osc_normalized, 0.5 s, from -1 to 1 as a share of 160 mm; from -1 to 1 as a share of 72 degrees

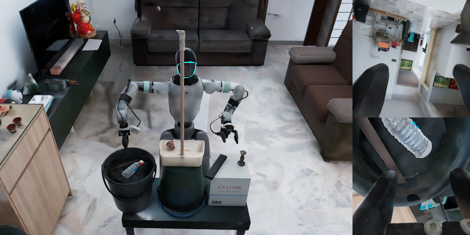R 266 -369 839, 42 1 -91, 91 6 42, 51. L 275 223 829, 93 -5 -36, -2 98 -18, 67. Camera 1514 -216 1900, -81 8 -58, 10 99 0

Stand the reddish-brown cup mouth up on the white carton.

[-0.005, -0.001, 0.006, 0.001, 0.000, 0.001, -0.38, -0.025, -0.724, 0.243, -0.097, 0.262, 0.079, -0.78]
